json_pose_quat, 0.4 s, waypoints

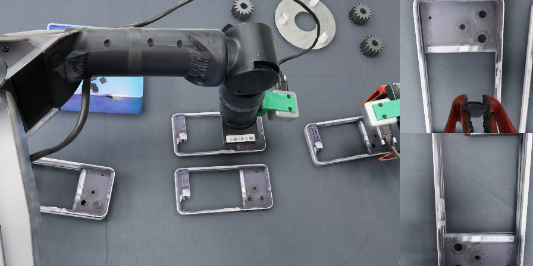R 365 -256 77, -2 19 -98, 100 8 -1, 93. L 384 15 78, 1 -18 -98, -100 3 -2, 8. Camera 163 197 696, 31 -19 -93, -9 -98 17
{"right": {"position": [0.365, -0.256, 0.077], "rotation": [0.073, -0.677, -0.730, -0.062], "gripper": 0.093}, "left": {"position": [0.384, 0.015, 0.078], "rotation": [0.058, 0.692, -0.716, 0.067], "gripper": 0.008}}

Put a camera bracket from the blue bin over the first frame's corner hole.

{"right": {"position": [0.370, -0.267, 0.079], "rotation": [0.071, -0.680, -0.727, -0.064], "gripper": 0.094}, "left": {"position": [0.377, -0.017, 0.051], "rotation": [0.064, 0.693, -0.715, 0.067], "gripper": 0.000}}
